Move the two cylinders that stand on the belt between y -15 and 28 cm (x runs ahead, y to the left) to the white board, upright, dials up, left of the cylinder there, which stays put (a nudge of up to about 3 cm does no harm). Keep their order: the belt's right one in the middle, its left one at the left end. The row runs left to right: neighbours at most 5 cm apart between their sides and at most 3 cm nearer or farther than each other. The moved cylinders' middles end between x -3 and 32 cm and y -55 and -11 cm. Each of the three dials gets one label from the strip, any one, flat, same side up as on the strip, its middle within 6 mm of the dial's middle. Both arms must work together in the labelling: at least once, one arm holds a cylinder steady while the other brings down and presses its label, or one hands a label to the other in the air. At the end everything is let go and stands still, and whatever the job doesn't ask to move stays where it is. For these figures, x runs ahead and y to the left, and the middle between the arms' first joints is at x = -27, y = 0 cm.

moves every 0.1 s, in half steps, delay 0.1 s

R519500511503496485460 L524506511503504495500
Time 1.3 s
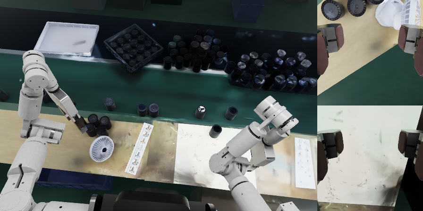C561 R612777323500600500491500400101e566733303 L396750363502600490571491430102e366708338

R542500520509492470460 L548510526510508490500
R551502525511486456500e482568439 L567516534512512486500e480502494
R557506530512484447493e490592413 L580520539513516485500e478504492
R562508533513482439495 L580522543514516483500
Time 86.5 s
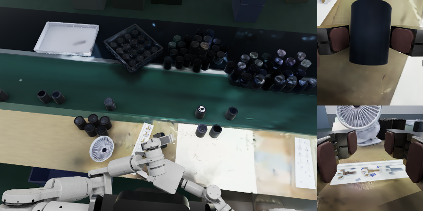C561 R466799329411506546546504589056e613772216 L506809360511592537596481519037e430755298

hold
R500502500500500500506
R500500500
hold
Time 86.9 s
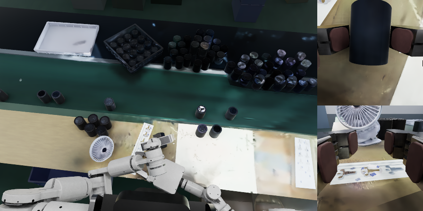C561 R466799329411506546546504589051e613772216 L506809360511592537596481519037e430755298

R502500501500500500505
hold
hold
hold
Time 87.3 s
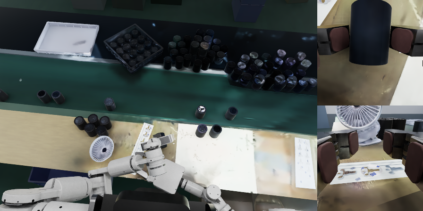C561 R466799329411506546546504589053e613772216 L506809360511592537596481519037e430755298

R500500500500500500505
hold
hold
R500500500500500500507
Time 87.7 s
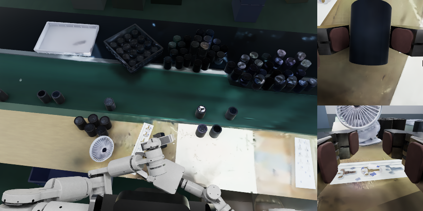C561 R466799329411506546546504589058e613772216 L506809360511592537596481519037e430755298

hold
hold
R500500500500500500505
hold
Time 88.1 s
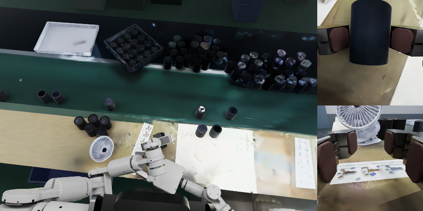C561 R466799329411506546546504589058e613772216 L506809360511592537596481519037e430755298

hold
hold
R500500500500500500505
hold
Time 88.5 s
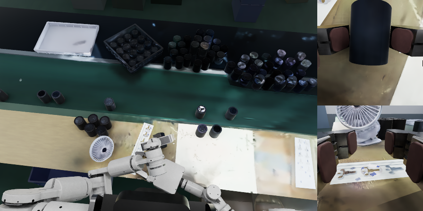C561 R466799329411506546546504589054e613772216 L506809360511592537596481519037e430755298

hold
R500500500500500500506
hold
hold
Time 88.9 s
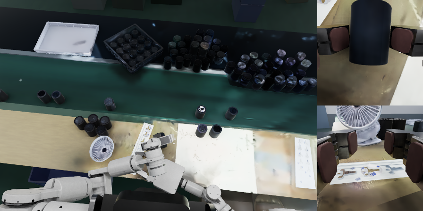C561 R466799329411506546546504589051e613772216 L506809360511592537596481519037e430755298

R500500500500500500505
hold
hold
hold
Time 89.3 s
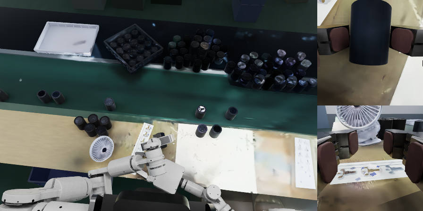C561 R466799329411506546546504589052e613772216 L506809360511592537596481519037e430755298

R500500500500500500505
hold
hold
R500500500500500500505
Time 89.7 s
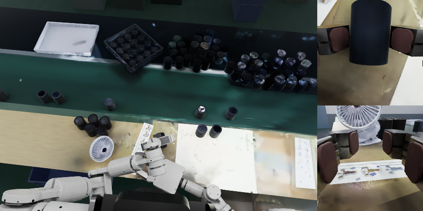C561 R466799329411506546546504589056e613772216 L506809360511592537596481519037e430755298

hold
hold
hold
R500500500500500500505
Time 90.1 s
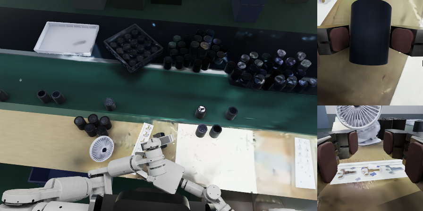C561 R466799329411506546546504589057e613772216 L506809360511592537596481519037e430755298

hold
hold
R500500500500500500507
hold
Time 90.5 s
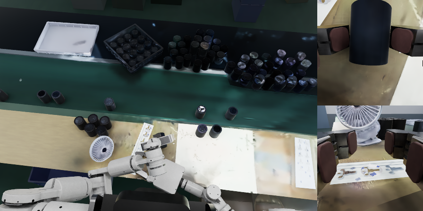C561 R466799329411506546546504589056e613772216 L506809360511592537596481519037e430755298

hold
R500500500500500500506
hold
hold
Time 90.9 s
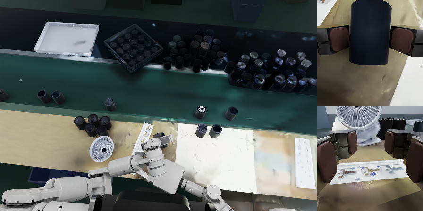C561 R466799329411506546546504589052e613772216 L506809360511592537596481519037e430755298

hold
hold
hold
hold
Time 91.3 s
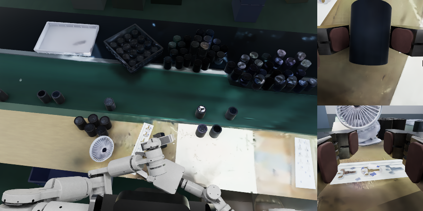C561 R466799329411506546546504589052e613772216 L506809360511592537596481519037e430755298

R500500500500500500506
hold
hold
R500500500500500500507
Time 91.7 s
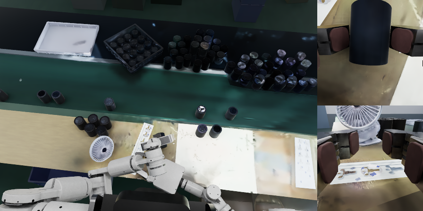C561 R466799329411506546546504589057e613772216 L506809360511592537596481519037e430755298

hold
hold
R500500500500500500505
hold
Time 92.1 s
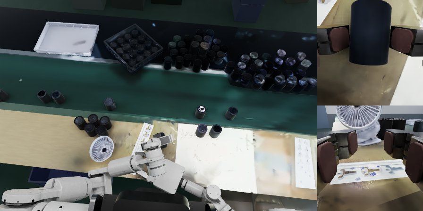C561 R466799329411506546546504589057e613772216 L506809360511592537596481519037e430755298

hold
hold
R500500500500500500505
hold
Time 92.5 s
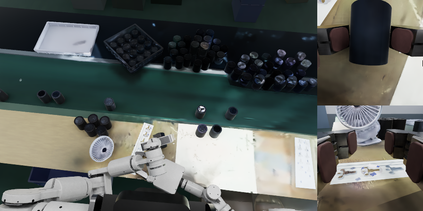C561 R466799329411506546546504589053e613772216 L506809360511592537596481519037e430755298

hold
R500500500500500500506
hold
hold
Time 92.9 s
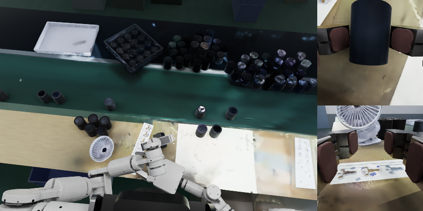C561 R466799329411506546546504589051e613772216 L506809360511592537596481519037e430755298

R500500500500500500507
hold
hold
R500500500500500500505
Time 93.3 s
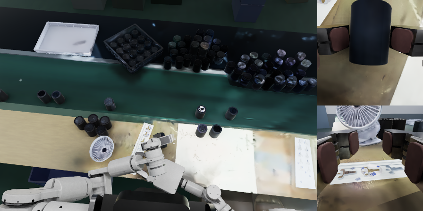C561 R466799329411506546546504589057e613772216 L506809360511592537596481519037e430755298

hold
hold
hold
R500500500500500500505
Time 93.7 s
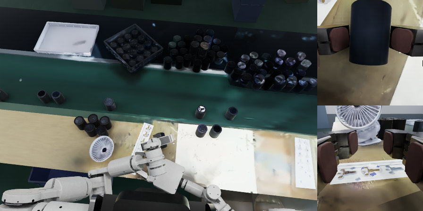C561 R466799329411506546546504589058e613772216 L506809360511592537596481519037e430755298

hold
hold
R500500500500500500507
hold
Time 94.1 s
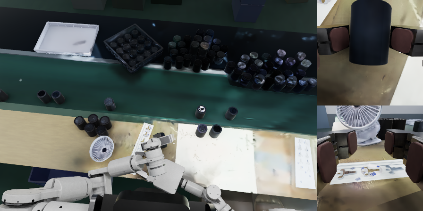C561 R466799329411506546546504589057e613772216 L506809360511592537596481519037e430755298

hold
hold
L500500500500500500540
L500498500500500500540
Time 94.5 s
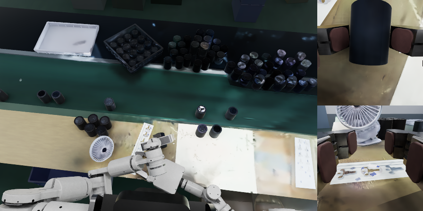C561 R466799329411506546546504589053e613772216 L506809360511592537596481519037e430755298

L500496500496500499540
R500500500500500500505 L500494500494502498528
L500500500500500500529
L500500500500500500510
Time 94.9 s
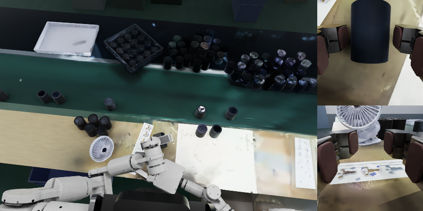C561 R466799329411506546546504589050e613772216 L506807361512592537596480520094e430754298

R500500500500500500507 L502502494
hold
hold
R500500500500500500506
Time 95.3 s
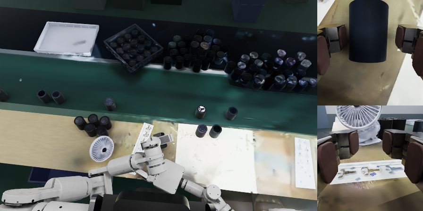C561 R466799329411506546546504589055e613772216 L506808360512593536596480519093e430754298

hold
hold
hold
hold
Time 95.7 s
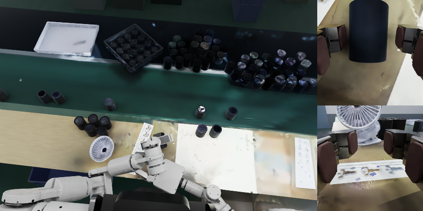C561 R466799329411506546546504589058e613772216 L506808360512593536596480519093e430754298

hold
hold
R500500500500500500506
hold
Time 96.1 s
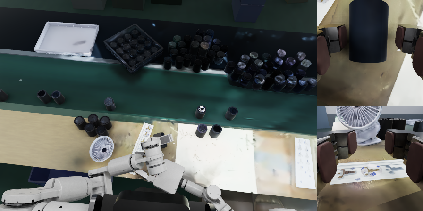C561 R466799329411506546546504589056e613772216 L506808360512593536596480519093e430754298

hold
R500500500500500500505
hold
hold
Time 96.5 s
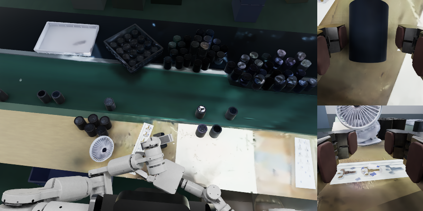C561 R466799329411506546546504589053e613772216 L506808360512593536596480519093e430754298

hold
R500500500500500500506
hold
hold
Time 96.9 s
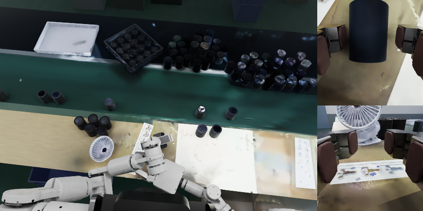C561 R466799329411506546546504589051e613772216 L506808360512593536596480519093e430754298

R500500500500500500506
hold
hold
hold
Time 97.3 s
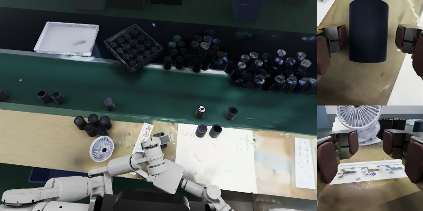C561 R466799329411506546546504589054e613772216 L506808360512593536596480519093e430754298

hold
hold
hold
R500500500500500500507
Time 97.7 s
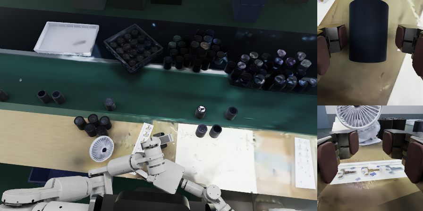C561 R466799329411506546546504589058e613772216 L506808360512593536596480519093e430754298

hold
hold
R500500500500500500505
hold
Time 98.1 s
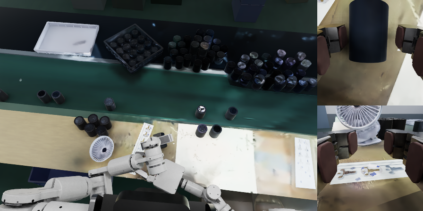C561 R466799329411506546546504589057e613772216 L506808360512593536596480519093e430754298

hold
hold
R500500500500500500506
hold
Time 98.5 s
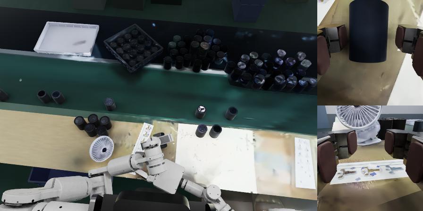C561 R466799329411506546546504589055e613772216 L506808360512593536596480519093e430754298

hold
R500500500500500500507
hold
hold
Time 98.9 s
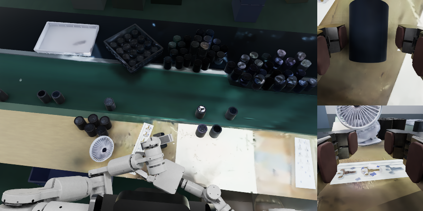C561 R466799329411506546546504589051e613772216 L506808360512593536596480519093e430754298

R500500500500500500505
hold
hold
hold
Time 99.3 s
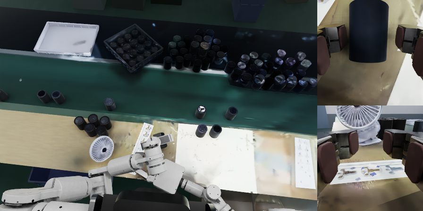C561 R466799329411506546546504589052e613772216 L506808360512593536596480519093e430754298

R500500500500500500506
hold
hold
R500498500500500500507
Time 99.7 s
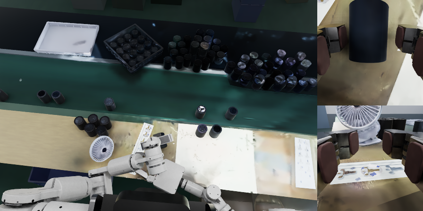C561 R466799329411506546546504589057e613772216 L506808360512593536596480519093e430754298

hold
hold
R500500500500500500506
hold
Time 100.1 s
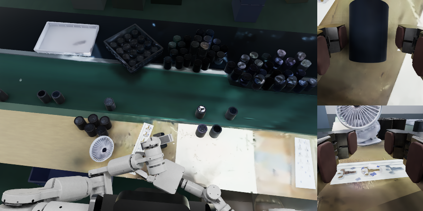C561 R466799329411506546546504589057e613772216 L506808360512593536596480519093e430754298

hold
R500500500500500500505
hold
hold
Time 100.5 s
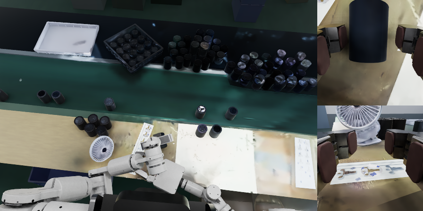C561 R466799329411506546546504589053e613772216 L506808360512593536596480519093e430754298

hold
R500500500500500500505
hold
hold
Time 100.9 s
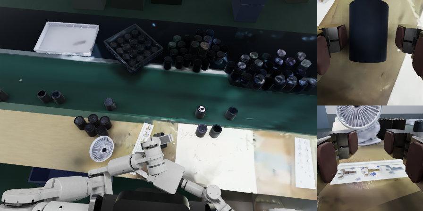C561 R466799329411506546546504589051e613772216 L506808360512593536596480519093e430754298

R500500500500500500506
hold
hold
L499492502492502497496
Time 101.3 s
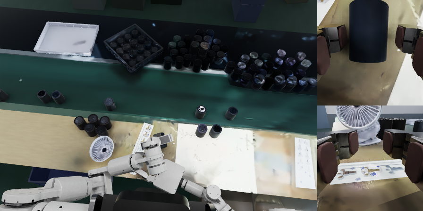C561 R466799329411506546546504589054e613772216 L506808360512593536596480519093e430753299

L499486502485504497500
L498484503470506494500
L499486502460508492500e490444578
R500500500500500500507 L495486511456508489500
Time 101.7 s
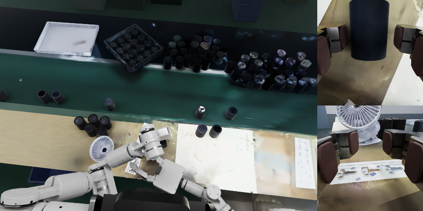C561 R466799329411506546546504589058e613772216 L506806358517598514596481518087e430747307

L492490512455508488500
L493494510455506488500e475418585
R500500500500500500506 L497496508455508491500e471398592
L487502515467506494500
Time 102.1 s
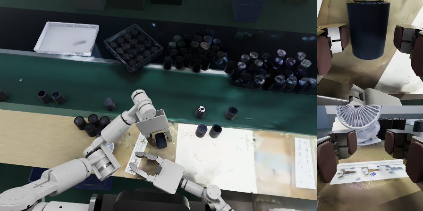C561 R466799329411506546546504589057e613772216 L505806359524595479596479517086e427732322

L490504510476502496500
L497502505487502498500e494448530
L499496504e491478516
L495500504
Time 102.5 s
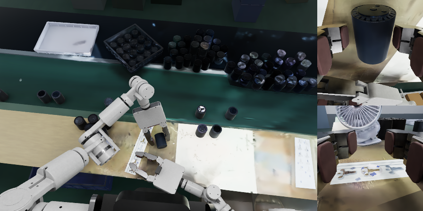C561 R466799329411506546546504589054e613772216 L505806360526591468596478517086e426720331

hold
R500500500500500500507
hold
hold
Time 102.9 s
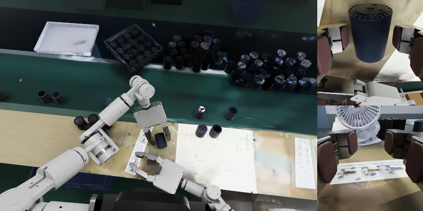C561 R466799329411506546546504589051e613772216 L505806360526591468596478517089e426719331

R500500500500500500505
hold
hold
hold
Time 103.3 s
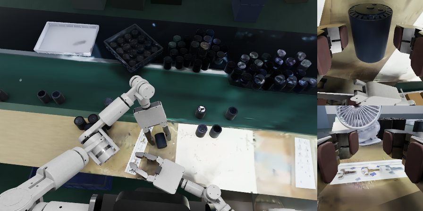C561 R466799329411506546546504589054e613772216 L505806360526591468596478518089e426719331

R500500500500500500505
hold
hold
R500500500500500500506
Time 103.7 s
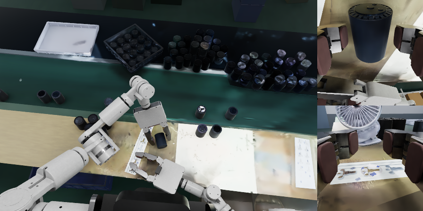C561 R466799329411506546546504589058e613772216 L505806360526591468596478518087e426719331

hold
hold
R500500500500500500506
hold
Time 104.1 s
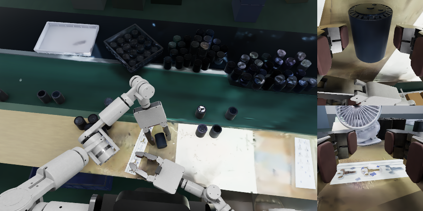C561 R466799329411506546546504589057e613772216 L505806360526591468596478518085e426719331

hold
hold
hold
hold
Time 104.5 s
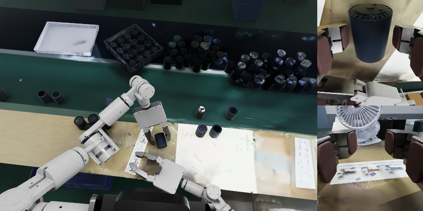C561 R466799329411506546546504589053e613772216 L505806360526591468596478518088e426719331

hold
R500500500500500500505
hold
hold
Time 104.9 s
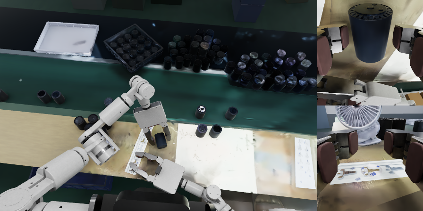C561 R466799329411506546546504589051e613772216 L505806360526591468596478518089e426719331

R500500500500500500507
hold
hold
R498500499500500500507
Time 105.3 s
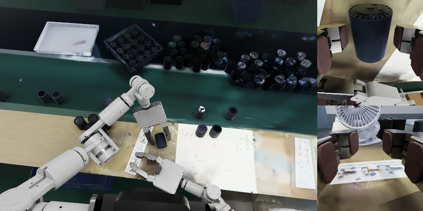C561 R466799329411506546546504589058e613772216 L505806360526591468596478518089e426719331

hold
hold
R500500500500500500505
hold
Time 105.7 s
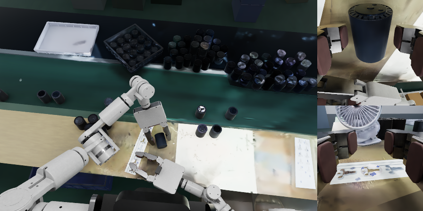C561 R466799329411506546546504589057e613772216 L505806360526591468596478518086e426719331

hold
hold
hold
hold
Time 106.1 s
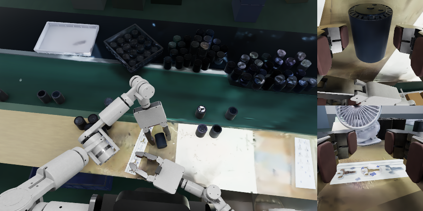C561 R466799329411506546546504589053e613772216 L505806360526591468596478518085e426719331

hold
R500500500500500500505
hold
hold
